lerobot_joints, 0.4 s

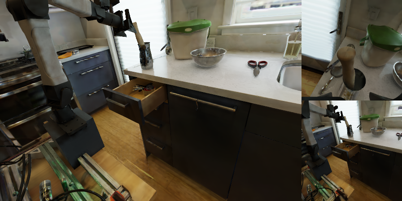R joints 18 96 77 1 10 -9, 500 124 230, 94 12 -32, 20 -96 21, 73. Camera -101 -576 314, 60 62 -50, 65 -74 -13
{"j1.pos": 17.9, "j2.pos": 96.4, "j3.pos": 76.5, "j4.pos": 0.9, "j5.pos": 9.8, "j6.pos": -9.4, "grip.pos": 99}

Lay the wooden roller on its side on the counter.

{"j1.pos": 18.1, "j2.pos": 99.9, "j3.pos": 75.9, "j4.pos": 6.1, "j5.pos": 9.2, "j6.pos": -12.4, "grip.pos": 99}
